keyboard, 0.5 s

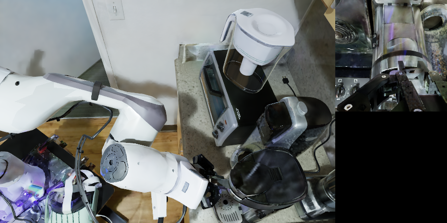R 143 642 173, 70 71 8, -11 0 99, 24. Camera 937, 0 84 54, 100 0 0

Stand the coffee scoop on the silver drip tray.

> r43 x24
